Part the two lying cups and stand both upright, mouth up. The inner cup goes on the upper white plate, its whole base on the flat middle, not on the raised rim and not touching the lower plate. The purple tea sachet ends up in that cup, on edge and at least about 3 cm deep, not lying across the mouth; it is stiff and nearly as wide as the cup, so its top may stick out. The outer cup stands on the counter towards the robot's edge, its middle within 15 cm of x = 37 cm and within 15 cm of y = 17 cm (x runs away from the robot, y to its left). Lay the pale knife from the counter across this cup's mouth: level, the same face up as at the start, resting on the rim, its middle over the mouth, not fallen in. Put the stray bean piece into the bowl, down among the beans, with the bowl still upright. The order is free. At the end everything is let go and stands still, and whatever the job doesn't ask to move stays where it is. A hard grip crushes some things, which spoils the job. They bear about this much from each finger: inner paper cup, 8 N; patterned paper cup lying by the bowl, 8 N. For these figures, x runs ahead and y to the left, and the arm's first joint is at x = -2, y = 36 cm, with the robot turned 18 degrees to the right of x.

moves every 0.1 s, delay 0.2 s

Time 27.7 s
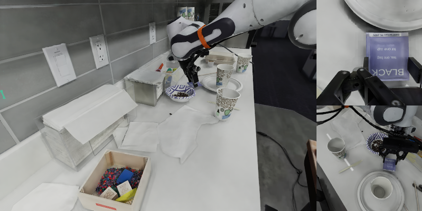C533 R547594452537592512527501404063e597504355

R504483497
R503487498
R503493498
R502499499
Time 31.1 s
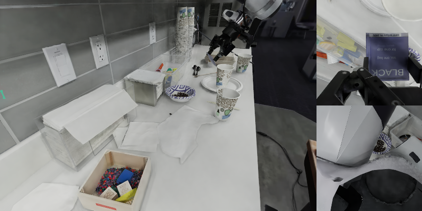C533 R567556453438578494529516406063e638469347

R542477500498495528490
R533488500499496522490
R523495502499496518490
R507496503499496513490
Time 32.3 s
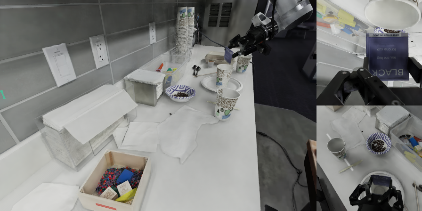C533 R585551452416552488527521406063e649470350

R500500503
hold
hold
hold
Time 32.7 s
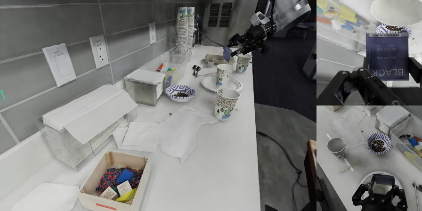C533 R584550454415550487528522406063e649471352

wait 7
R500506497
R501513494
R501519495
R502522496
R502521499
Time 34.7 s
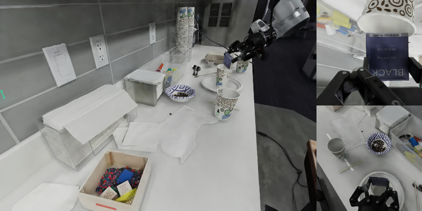C533 R585558450414550485529521407063e650472353

R501515507496502498490
R501514508496502497490
R501514510493502497490
R501514511491502496490
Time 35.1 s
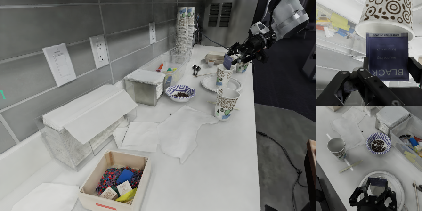C533 R585560450414549485528520406063e650473354

R501513510491501496490
R501513509490500495490
R501513508490499495490
R501511507492499495490
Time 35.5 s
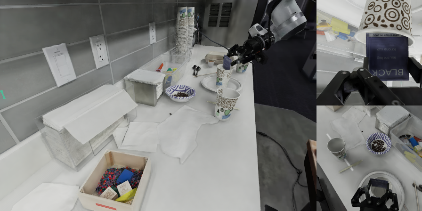C533 R585562451415549483527514405063e650475356

R501510506494499496490
R501509504496500496490
R501508503497500496490
R501507502497499496490
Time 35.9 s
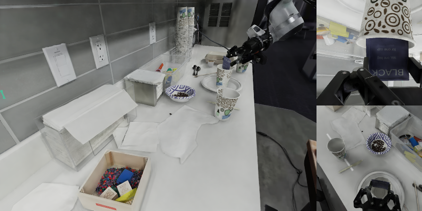C533 R585563453415549481527509404063e650477358

R501507502497499496490
R500506503498499497490
R500505502
R500503501
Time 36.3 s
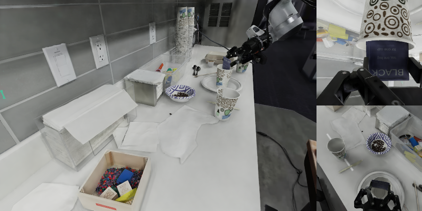C533 R585564453416551480527507404063e650478359

hold
hold
hold
hold
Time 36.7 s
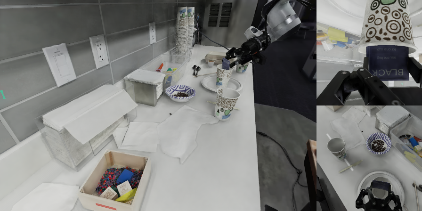C533 R585565453417552479528506404063e649479360

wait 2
R500499499500500500515
R500499499500500500515
R500498499500500500515
R500497499500500500509
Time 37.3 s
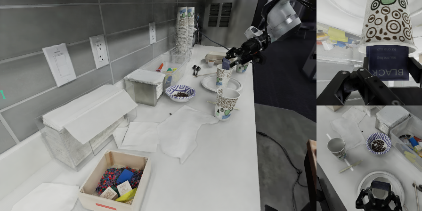C533 R585565453417552479528506404066e649479360

R499481499
R499465499
R484462486500504494500
R470464473500507487500
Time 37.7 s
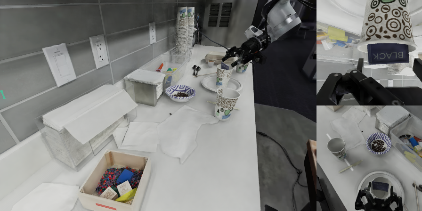C533 R585563453417551478528505404078e648477358

R451483455500510480500
R438501442500513476500
R433517433500514475460
R436527430500514475460
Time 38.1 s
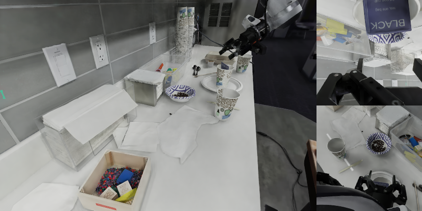C533 R573554447423562482523500403078e644470349

R443533432501516473460
R448535436501517470466
R449535439501518470475
R447534442502517471484
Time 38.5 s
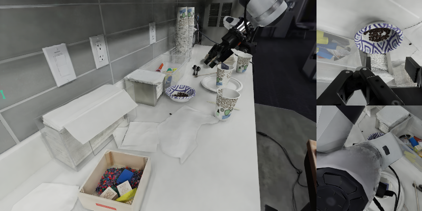C533 R551562428441580489510494401048e635463336

R445534445502517473493
R444534447502516475500
R441536451502516476500
R437537454501516477500
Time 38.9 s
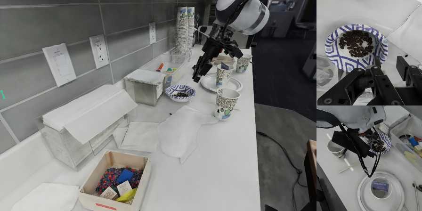C533 R534572408468595496493493400032e627463330

R440535462501514480500
R444533468500512481500
R457526480500510485500
R467520489500508489500
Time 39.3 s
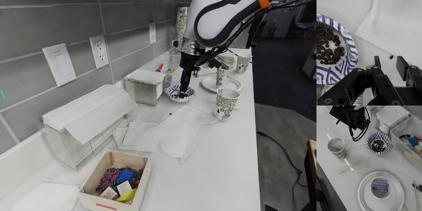C533 R517581391491600500479498402032e616468330

R479513499500505494500
R488507504500503497500
R494503505
R497501503
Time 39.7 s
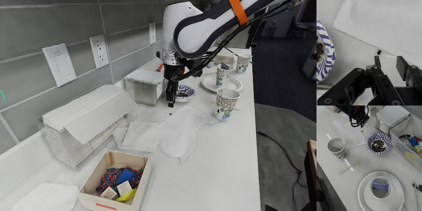C533 R510586388499600500473500404032e607473332

R497501500
R497502499
R497503498
R498503499
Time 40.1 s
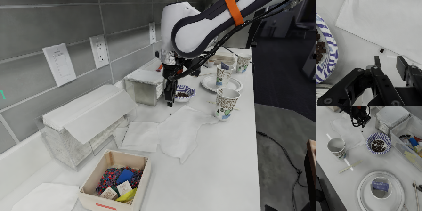C533 R510585389500600500472500404032e606474333

R499502499
hold
hold
hold
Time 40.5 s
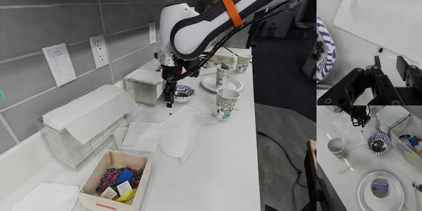C533 R509586388500600500472500404032e606475333

hold
R500503502500508500500
R500507503500516500500
R499510503500522500500
R498513503500525500500
R496514503500527501500
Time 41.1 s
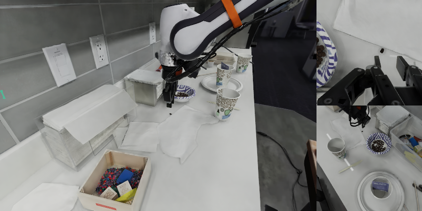C533 R510587389501600500461501408032e605475333

R494515503500528501500
R493519502500520502500
R493523501499512503500
R493523501499506503500
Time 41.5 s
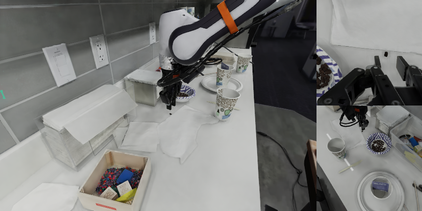C533 R510591390503600501439503421032e603477333

R494521501499503503500
R493516500499502503500
R493512500499501504500
R493509500499501504500
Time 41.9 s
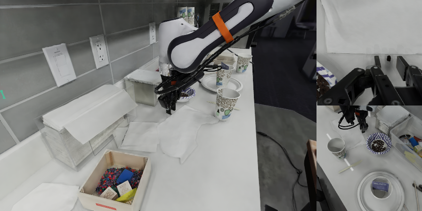C533 R510597390504600500435503424032e601479334

R493507499500501504500
R494505499499501504500
R494504499499501503500
R495504499499501503500
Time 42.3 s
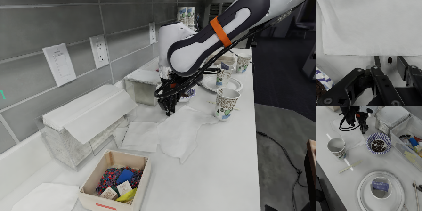C533 R510599390503600500435503424032e600480335

R495504499499501503500
R495504499499501503500
R495504499499501503500
R496504499499501503468
R497504499500500502468
R499503499500500501471
R501504499500499501480
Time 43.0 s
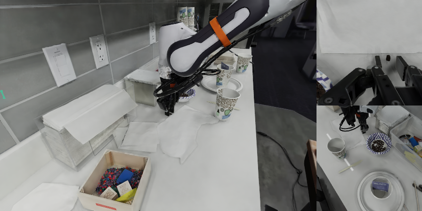C533 R508599390501600500434501425020e600480335

R503504499500500500489
R504504500
R504504500
R504504499
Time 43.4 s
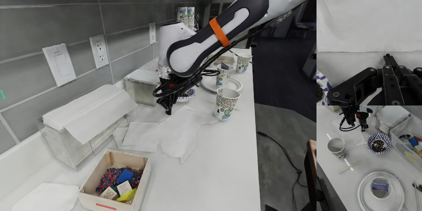C533 R508599390500600500434500425004e600480335

R504504499
R504504499
R504504499
R504504499
R504496499
R504488499
R504475499
R503462499
R503462497
R503466496
R504474495
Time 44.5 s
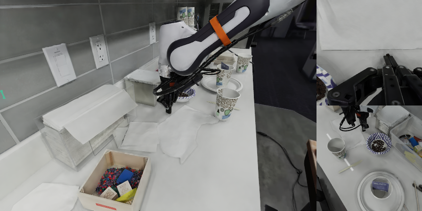C533 R508597391500600501434500425004e601480334

R504481494
R504485494
R504485494
R503485495
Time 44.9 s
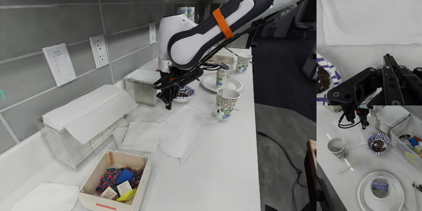C533 R508593391500600501434501425004e602478333

R501488497
R500493498
R500498499
R499502500
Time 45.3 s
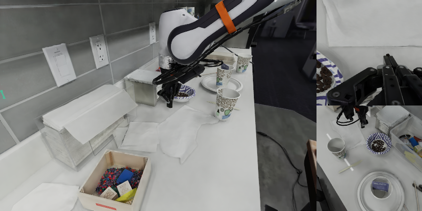C533 R509589390501600500434501425004e603477332

R499504500
R499504500
R499504500
R499504500
R499503500
R499502501
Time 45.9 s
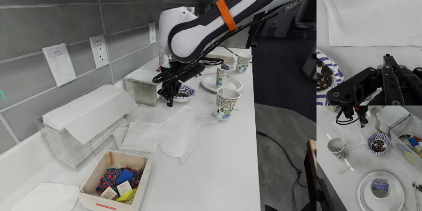C533 R509589390501600500434501425004e603476332

R499501501
R499500502
R498500502
R498500502
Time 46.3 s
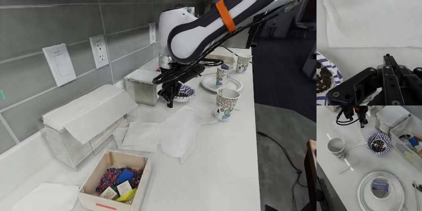C533 R509589390501600500434501424004e603476333

R505490515
R512481529500499501497
R524474551
R534471565499498500497
R539476570499497499497
R539483570499497499496
